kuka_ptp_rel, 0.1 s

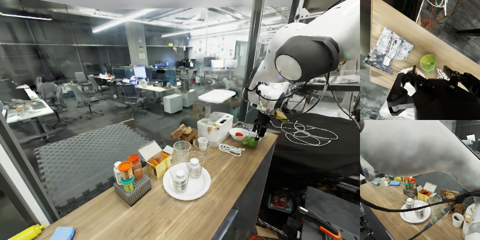R joints -10 55 -42 -97 64 134 -116, 487 -484 75, 21 0 -98, -48 87 -10, 82. Camera 267 383 541, 64 -66 -40, -73 -68 -5

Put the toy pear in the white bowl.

PTP_REL {A1 -0.06, A2 -0.04, A3 0.09, A4 -0.04, A5 -0.06, A6 0.08, A7 0.00}
GRIP(81.5)
